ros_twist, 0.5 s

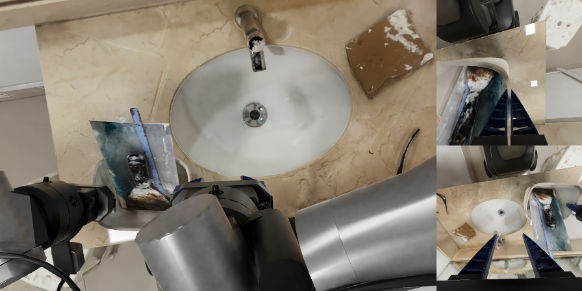R 252 -29 285, 14 -5 -99, 10 99 -3, 55. L 252 205 137, -2 -8 -100, 18 98 -8, 4. Camera 317 -42 831, -2 2 -100, -15 -99 -2

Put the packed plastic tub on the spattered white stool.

right_twist: {linear: {x: 0.000, y: 0.000, z: 0.000}, angular: {x: 0.00, y: 0.00, z: 0.00}}
right_gripper: {position: 0.056}
left_twist: {linear: {x: -0.007, y: 0.053, z: -0.002}, angular: {x: 0.00, y: 0.03, z: 0.20}}
left_gripper: {position: 0.000}
